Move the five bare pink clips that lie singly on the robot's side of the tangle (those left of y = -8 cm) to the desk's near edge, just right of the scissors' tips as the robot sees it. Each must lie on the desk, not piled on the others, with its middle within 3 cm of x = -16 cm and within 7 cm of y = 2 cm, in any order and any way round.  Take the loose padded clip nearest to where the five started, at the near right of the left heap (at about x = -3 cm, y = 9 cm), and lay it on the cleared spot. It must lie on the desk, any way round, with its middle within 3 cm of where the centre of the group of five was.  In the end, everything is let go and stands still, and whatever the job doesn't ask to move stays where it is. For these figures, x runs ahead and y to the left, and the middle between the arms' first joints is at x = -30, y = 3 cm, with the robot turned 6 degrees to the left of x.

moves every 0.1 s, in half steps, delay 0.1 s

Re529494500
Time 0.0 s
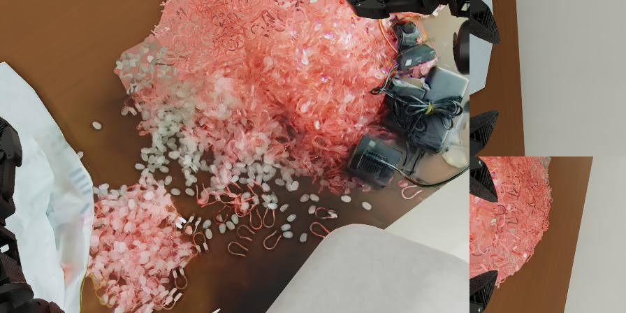C578 R551731381432557545555499584093e596689267 L403700308459528587590498543092e474693182

Re558486502
R504504498e573478504
R502506494e572474506
R502506494e568470508
R502506494e566466512
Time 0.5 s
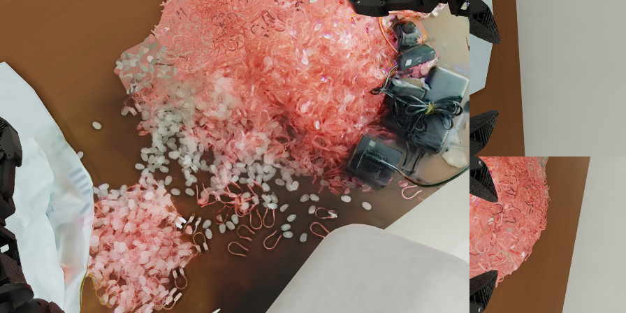C578 R551730382431556546555500583093e609685268 L403700308459528587590498543092e474693182

R506508494e572458518
R509512497e577450521
R506512494e569450523
R506512494
R503508495
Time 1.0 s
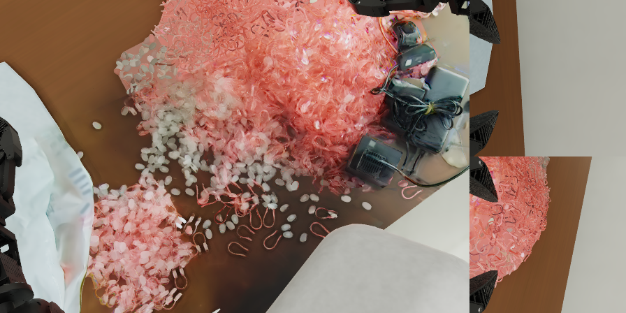C578 R551731381431557545554498584093e619679271 L403700308459528587590498543092e474693182

hold
hold
hold
R493498477498496496460
R487494454498492492460
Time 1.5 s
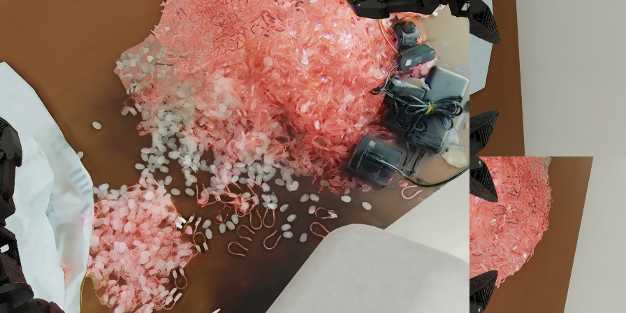C578 R551731380432558545554499584091e622677271 L403700308459528587590498543092e474693182

R480490435498488489460
R479490429497486486460
R480488430499486487460
R487492458500490493462
R489496455498492492474
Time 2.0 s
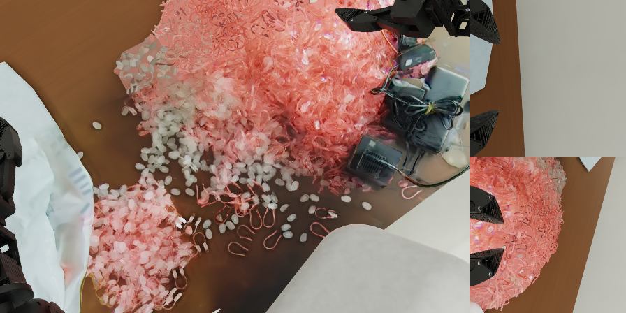C578 R547729365433565537545496589029e628673267 L403700308459528587590498543092e474693182

R484496440498488489488
R475494427497486486500
R486498455498492492500
R483496453500490493500
R485500438498488489500
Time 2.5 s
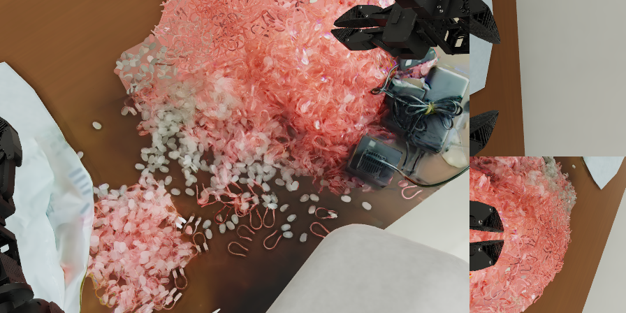C578 R544729352437572530537494593010e632670265 L403700308459528587590498543092e474693182

R475498424497484486500
R484500454498490492500
R483500453497490493500
R483504437496488488500
R476502423497484486500
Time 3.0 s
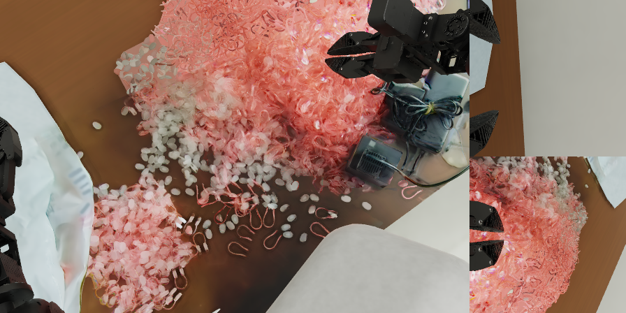C578 R540729337442579522527493596010e634668266 L403700308459528587590498543092e474693182

R483500453500490493500
R484502451497490493500
R483506437496488488500
R475504424496484488500
R480500454499490494500
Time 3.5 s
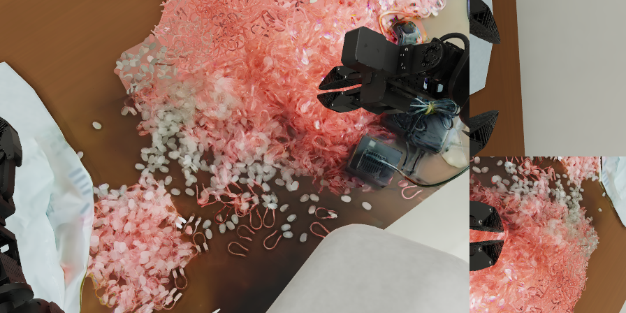C578 R536730322449585514517494598010e634666269 L403700308459528587590498543092e474693182

R483502453500490493500
R481508440498488489500
R473506423496484488500
R481502455498490492500
R481502455499490494500
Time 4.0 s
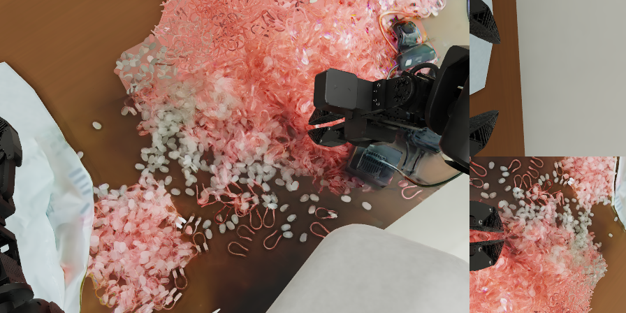C578 R532732309455589508508495600010e631668274 L403700308459528587590498543092e474693182

R483510441498488489500
R478512424496484488500
R480504454499488494500
R481508452499488494500
R483514441498488489500
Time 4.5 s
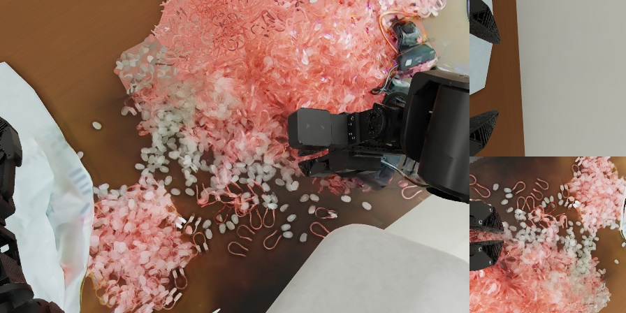C578 R529734298462593504499495600010e624670281 L403700308459528587590498543092e474693182

R477514428496486488500e451474592
R489508462500492488500e459466590
R493504470501494487500e453470581
R493504467500492488500e453480565
R494506468499492490500e459488545
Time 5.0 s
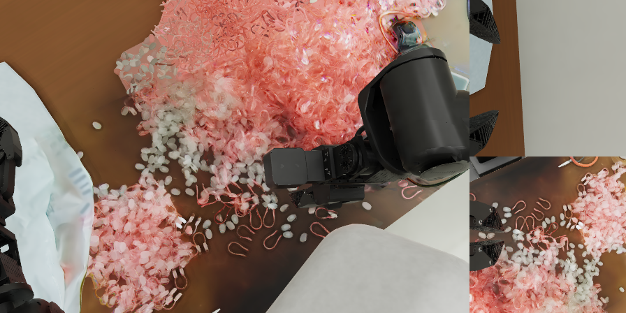C578 R525737285469595499491498600010e616668292 L403700308459528587590498543092e474693182

R495508478500494493500
R494508480498494496500
R496506481498496496500
R499504483
R499504483498496496500e485490519
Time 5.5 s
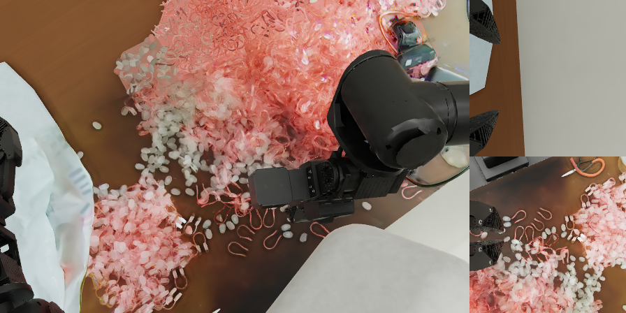C578 R524739281472596498487499599010e609668297 L403700308459528587590498543092e474693182

R499506483498496496500e486486522
R501506491
R504504493
R503502495e495494508
R502500497e497492508
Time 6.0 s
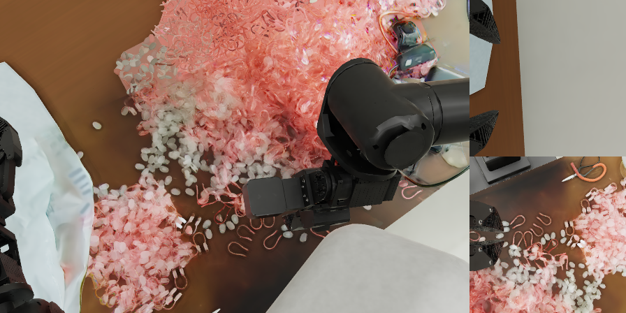C578 R523739277473596496486500599010e607667299 L403700308459528587590498543092e474693182

R507500500
R506500502
R506502499
R503500499
hold
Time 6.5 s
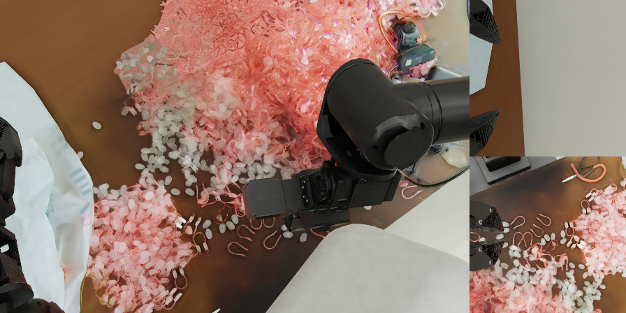C578 R523740277474596496485500599010e606667300 L403700308459528587590498543092e474693182

hold
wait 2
R499510497500492496500
R499520494503484492500
R493530488505474489500
R493538486506470487500e434486536
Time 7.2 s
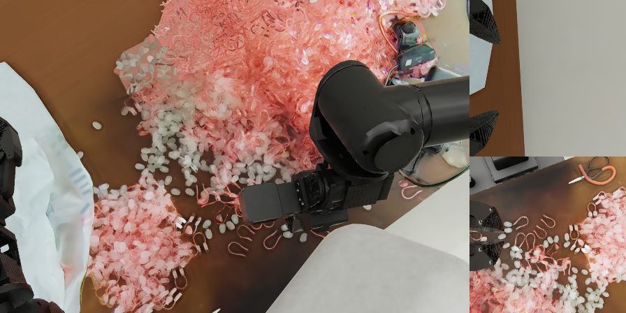C578 R524743277480598495476500597010e601667302 L403700308459528587590498543092e474693182

R493542488507466485500
R497542491508466484500
R496538488507468485500
R498532492505474489500
R498526496505478492500e443470525
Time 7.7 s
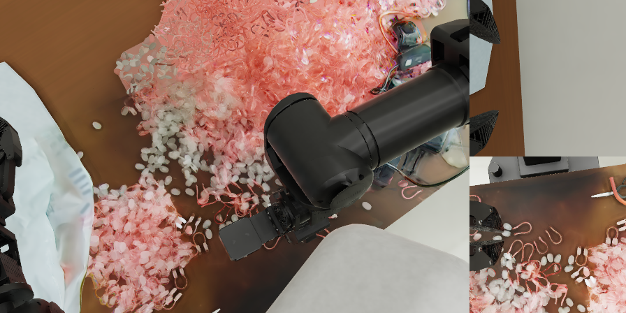C578 R523753274493600497451499587010e586663308 L403700308459528587590498543092e474693182

R498514499503488495500e457470522
R499512502503490495500
R499514502503488495500
R498514496503488495500
R497514498503488495500e456474512
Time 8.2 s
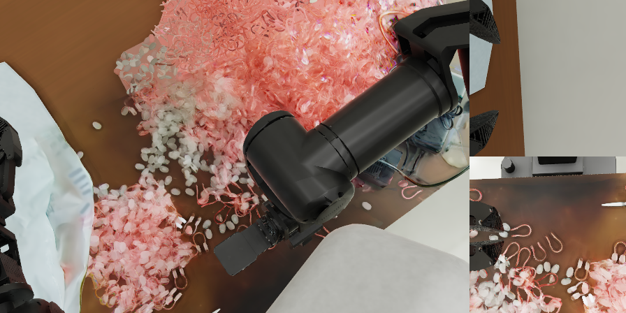C578 R523757274498600499442500581010e576659312 L403700308459528587590498543092e474693182

R498514496502488494500e451468514
R500512504503488495500
R501508503502494497500
hold
hold
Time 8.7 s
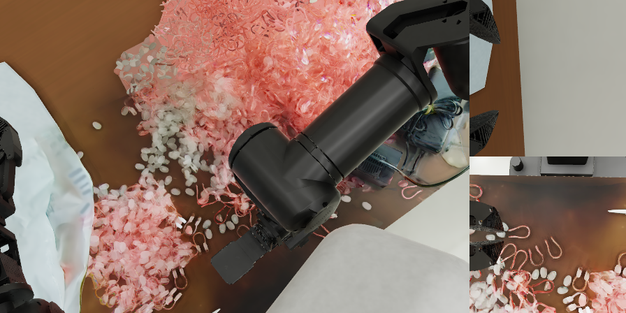C578 R523760273501600500437501578010e569656313 L403700308459528587590498543092e474693182

hold
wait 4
R494516494
R490528489
R493532486500502500500
R497522491
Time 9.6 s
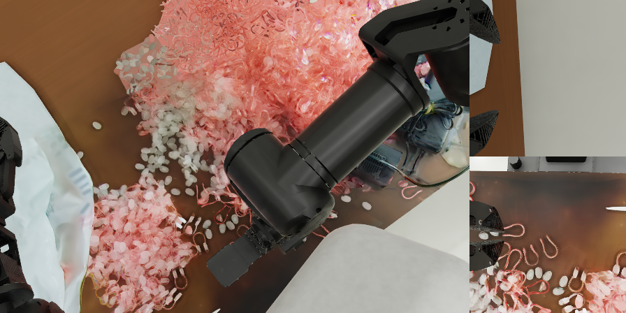C578 R521764272501600500437500578010e567657312 L403700308459528587590498543092e474693182

R499516494e482486505
R499516497e480480509
R503510509503498499491
R502506511502500501491
R505504508502500501495
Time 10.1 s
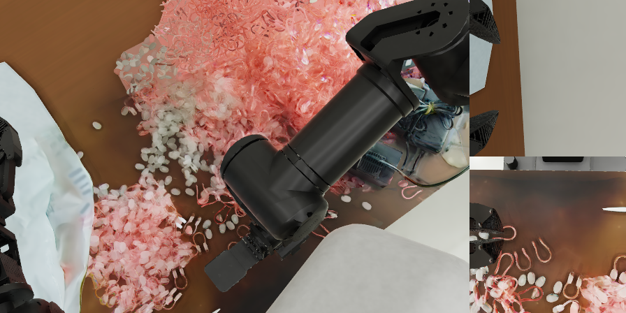C578 R520766271500600500437500578000e564656312 L403700308459528587590498543092e474693182

R508504503
R508504503
R508504503
R505490503
R502476504
R498480503
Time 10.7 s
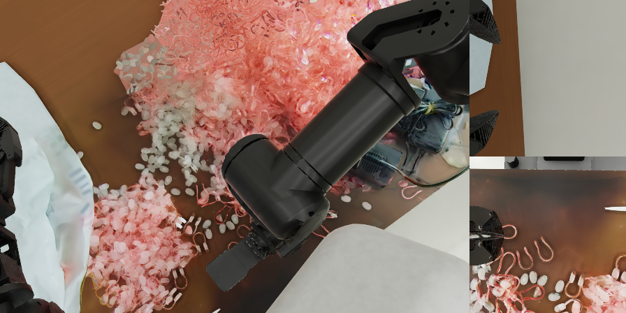C578 R521764271501600500437501578000e565655312 L403700308459528587590498543092e474693182

R492490505e494488506
R500498504e493490503
R500500504
hold
hold
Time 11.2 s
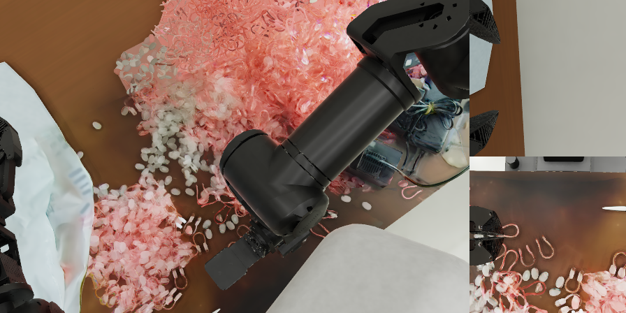C578 R520763271500600500437500578000e564653313 L403700308459528587590498543092e474693182

hold
R506500499500492500526
R513502499500484500526
R516502498501482498522
R514500500501484498509
R506498499500490500500e488480507
R504500500e492486505
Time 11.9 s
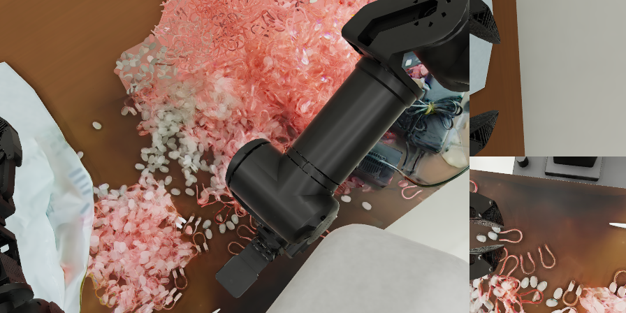C578 R523763271500600500429500570025e563651314 L403700308459528587590498543092e474693182

R501500503
hold
hold
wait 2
R496508495
R490514489
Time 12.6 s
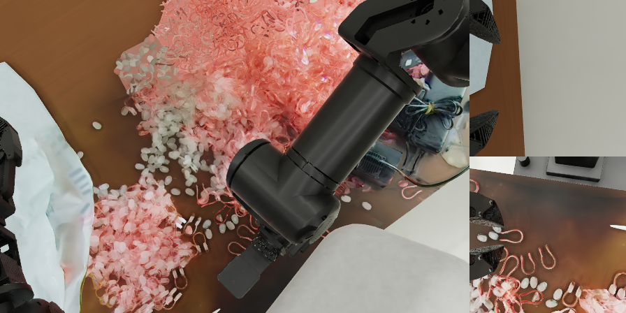C578 R522764271500600501428500570026e561650315 L403700308459528587590498543092e474693182

R495518490
R498518496
R503512499498498499486
R504506498498498499486
R502500501500500500489
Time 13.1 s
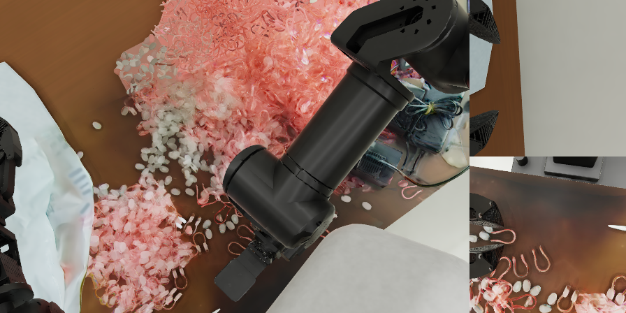C578 R522767270501600500428501569018e560651313 L403700308459528587590498543092e474693182

R499500502502500501495
R499500502502500501494
R501500498500500500494
R498486496500500500504
R493472496
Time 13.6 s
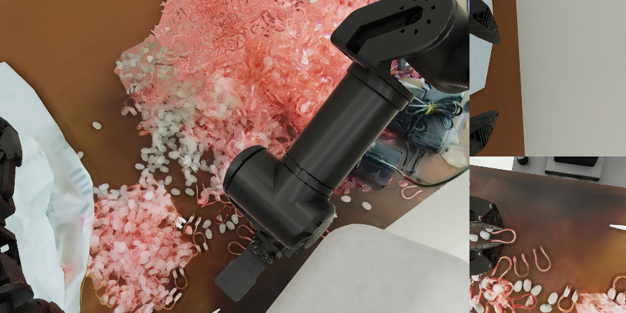C578 R522766270501600500428500569018e560651314 L403700308459528587590498543092e474693182

R492478497
R493492503
R500500504e496492502
R500500504e496492502
R498500506
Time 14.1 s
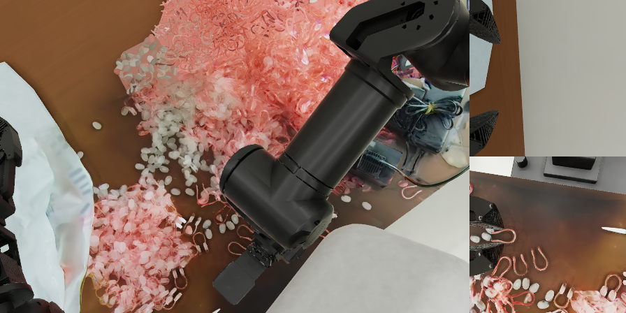C578 R521763269500600500428500569018e560650314 L403700308459528587590498543092e474693182

hold
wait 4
R502494497500516500500
R506488494500532500500
R508492488498540499500
R507498485497540501500
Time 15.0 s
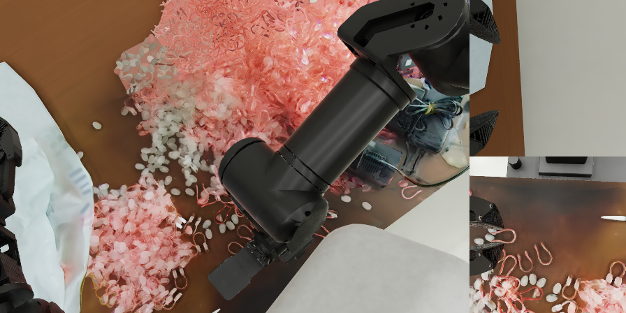C578 R521762269500600501441499581018e563653313 L403700308459528587590498543092e474693182

R507502485497540501500e527520496
R510502488498540499500e525514497
R513502491501538498500
R512504489498538499500
R511502486498538499500
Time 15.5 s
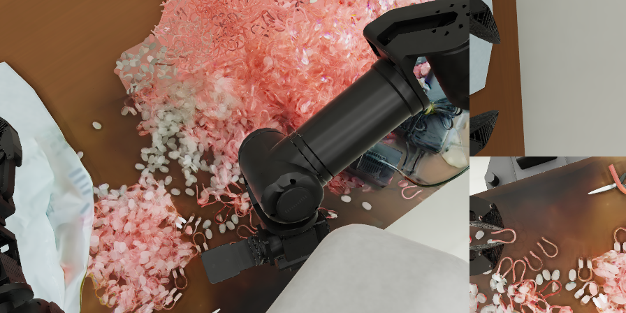C578 R523762265500600500472500596018e571659311 L403700308459528587590498543092e474693182

R512502489498540499500
R511502486498540499500
R513502487500538500500
R512500484498538499500
R512500484498538499500
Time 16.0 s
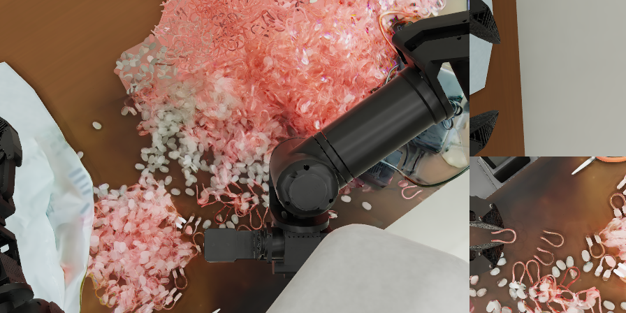C578 R525762263500600501507499600018e580663309 L403700308459528587590498543092e474693182

R511500486498538499500
R514502483498538499500
R512502484498538499500
R514500483497538501500
R512500484499538502500
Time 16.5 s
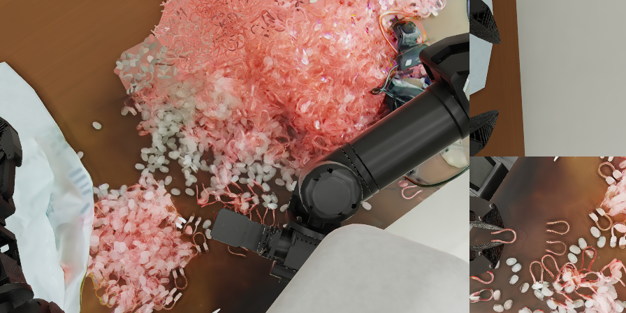C578 R526762260500600500541500591018e589667305 L403700308459528587590498543092e474693182

R512500484500536500500
R512500484498536499500
R512500484498538499500
R510508488498532499500
R508514488498524499500
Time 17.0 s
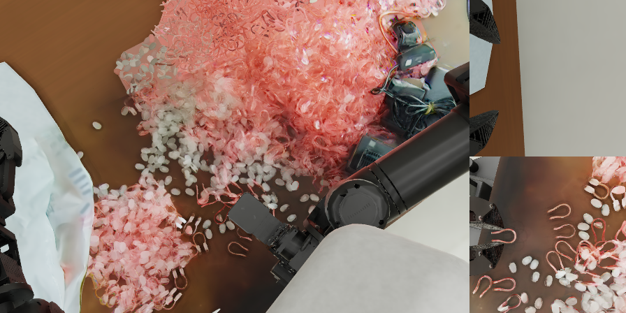C578 R528762257500600500566500575018e596670301 L403700308459528587590498543092e474693182

R506516494500520500500
R508514495500518500500
R507514497500510500500
R504514500
R502512501
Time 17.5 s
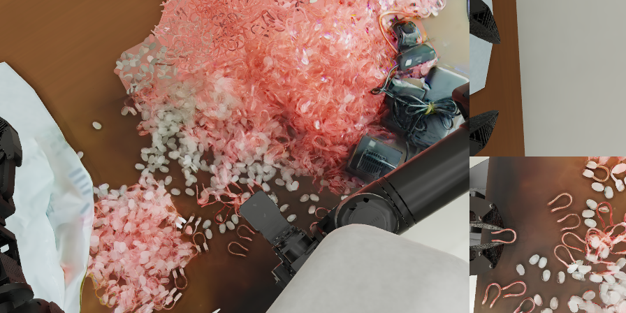C578 R528766256500600500576500565018e599672298 L403700308459528587590498543092e474693182

R501506498498500499514e494496506
R502502497498500499507e493496507
hold
hold
hold
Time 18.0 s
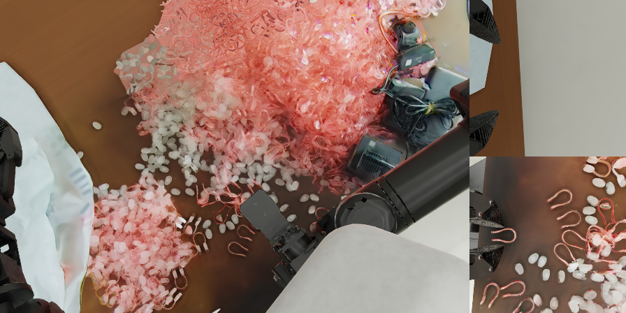C578 R529766256501600500576499565025e598672299 L403700308459528587590498543092e474693182

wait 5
R500488500
R500474500
R483476527502512501485
R465482554502526501485
R473490547502520501488
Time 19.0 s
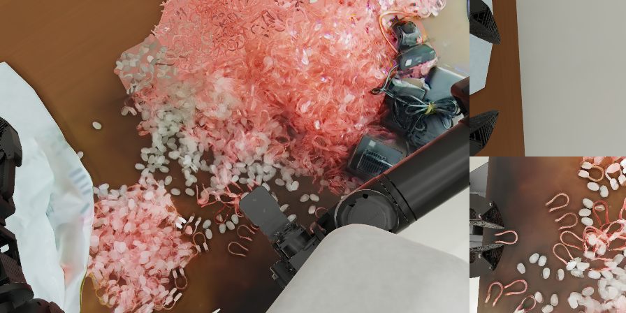C578 R526762259500600499581500559015e598671299 L403700308459528587590498543092e474693182

R473496547502516501495
R471500548501518498500
R464500556503520499500
R472500539502514501500e481490514
R481502530500512500500e484490514
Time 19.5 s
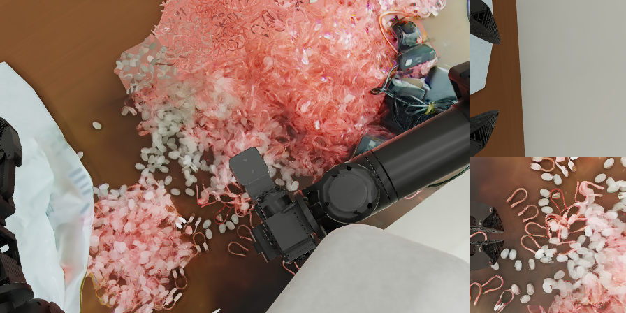C578 R519762270500600500589500546009e596670301 L403700308459528587590498543092e474693182

R484504525500510500500
R484504521500510500500
R485502519502508501500
R486502517502508501500
R490502515500508500500
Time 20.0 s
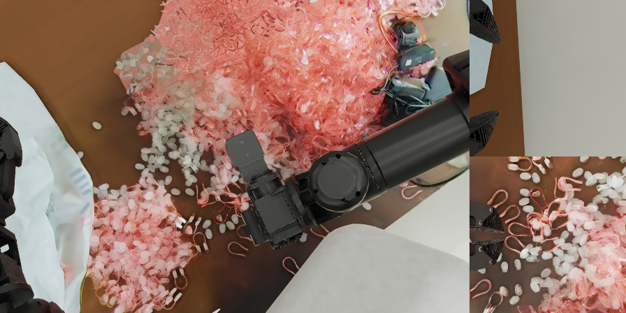C578 R516763275500600500592500540009e593669303 L403700308459528587590498543092e474693182

R489502514500506500500e488492511
R489502514500506500500e485490512
R492502512
R497502505
hold
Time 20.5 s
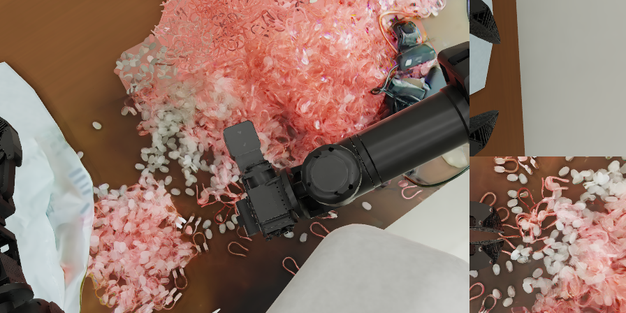C578 R514763277500600500593500536009e591668304 L403700308459528587590498543092e474693182

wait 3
R496506514
R491512525
R491510530502502501500
R494510517
R497514505
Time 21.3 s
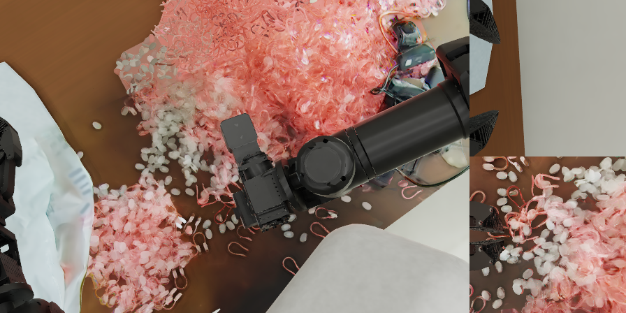C578 R513765281500600500594500535009e590668304 L403700308459528587590498543092e474693182

R500510500500500500491
R502504497500500500491
R501502498500500500495
hold
hold
